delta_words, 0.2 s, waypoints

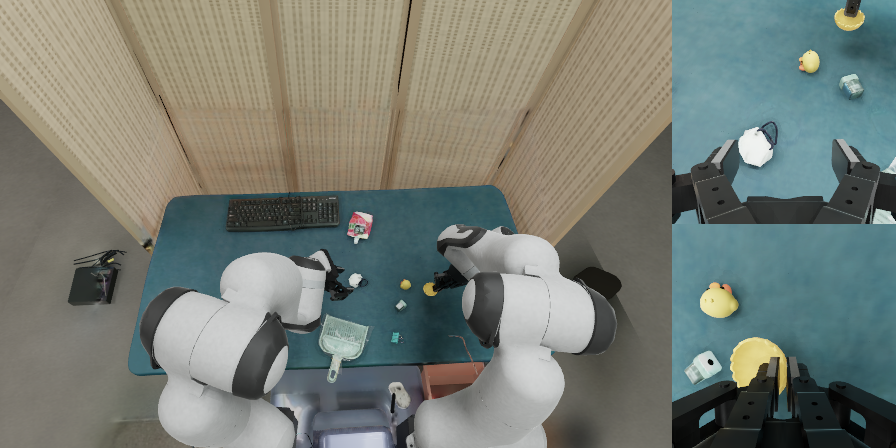R 350 1122 516, -37 93 -2, 93 37 5, 6. L 36 1054 508, 67 69 28, 39 0 -92, 65. Camera 1193, 1 82 57, 100 -1 0

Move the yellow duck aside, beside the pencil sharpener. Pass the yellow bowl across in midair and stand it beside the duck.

R right 8 down 25 away 13 ccw 1 close 6 L right 1 up 9 near 4 tipnear 1 ccw 4 close 1
